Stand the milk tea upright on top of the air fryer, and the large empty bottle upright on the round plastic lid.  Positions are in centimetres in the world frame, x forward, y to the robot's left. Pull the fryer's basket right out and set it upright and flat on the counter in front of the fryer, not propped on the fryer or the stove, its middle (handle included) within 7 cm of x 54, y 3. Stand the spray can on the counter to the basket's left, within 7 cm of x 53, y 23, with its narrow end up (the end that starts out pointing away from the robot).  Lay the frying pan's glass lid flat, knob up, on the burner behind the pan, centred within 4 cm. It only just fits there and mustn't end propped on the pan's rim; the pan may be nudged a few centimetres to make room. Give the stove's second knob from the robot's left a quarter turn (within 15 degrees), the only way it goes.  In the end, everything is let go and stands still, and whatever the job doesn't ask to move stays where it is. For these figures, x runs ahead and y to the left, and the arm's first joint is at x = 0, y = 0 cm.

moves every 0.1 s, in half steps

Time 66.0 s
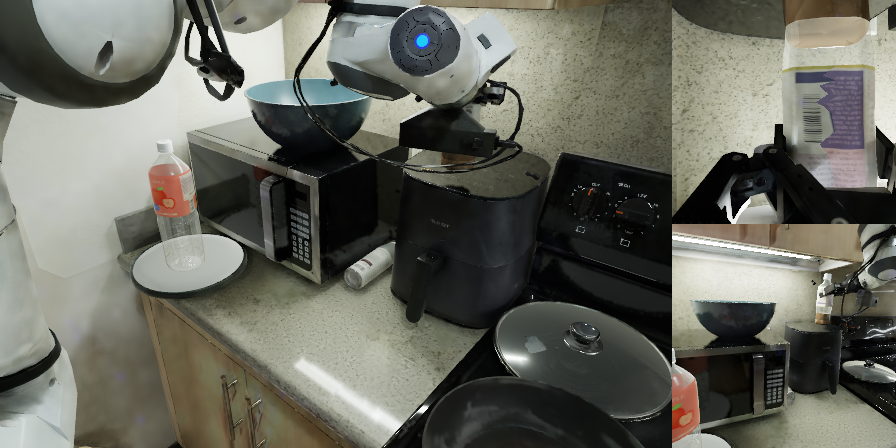C528 R559545451539535585409500541059e457502322

R531518532
R526518524
R524520519
R521520515
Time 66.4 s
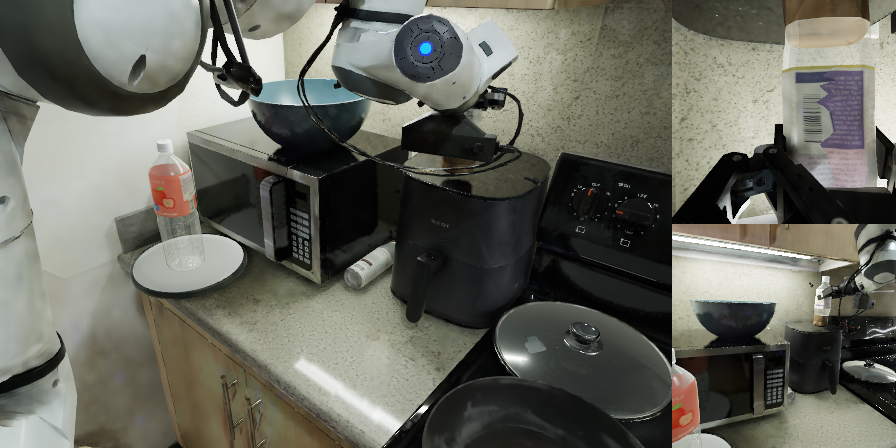C528 R560547452538536585409499541059e459503323

R521520515
R520520514
R520520514
R520520514
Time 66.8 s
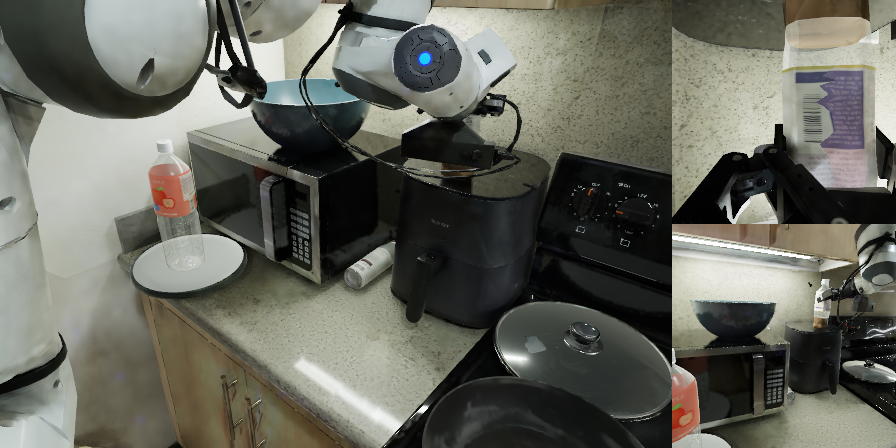C528 R560550452538536585409499541059e460503323

R520514514
R521510515
R522506514
R520504513
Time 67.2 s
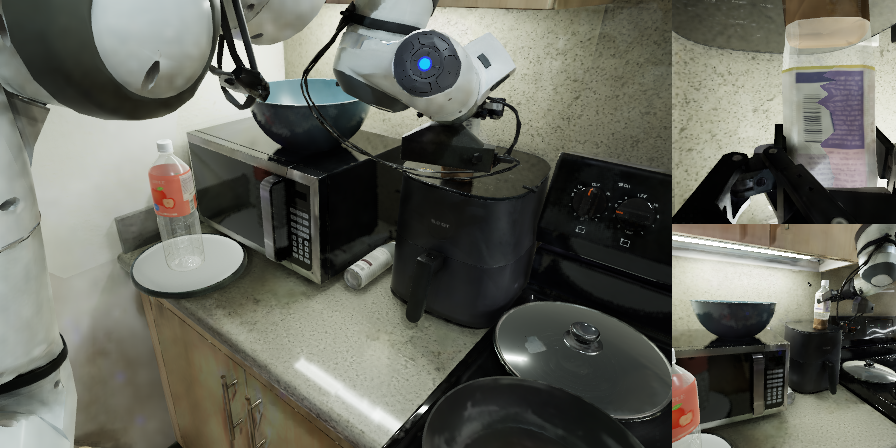C528 R560551452538536585409499541059e461503324

R520504513
R520504513
R518504514
R512504511
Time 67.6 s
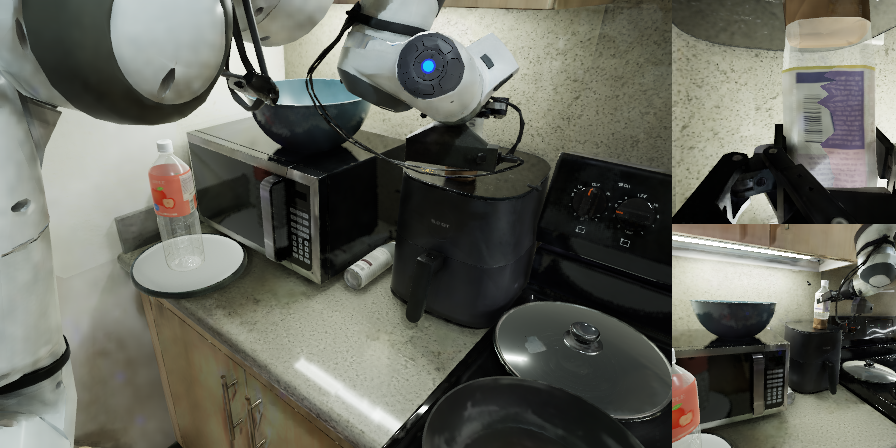C528 R562551454539535585409501541059e462504324

R507504508
R501504503
R498506499
R497506496
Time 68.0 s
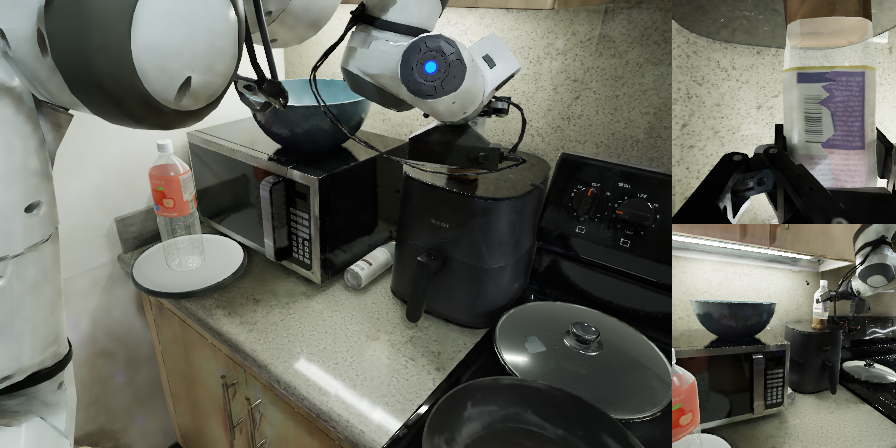C528 R563551455539534585409501542058e464505325

R497506496
R497506496
R497506496
R497506496
R497506496
R497506496
R497506496
R497506496
R497506496
R496506495499500502530
R495506493499500502530
R495506493499500502530
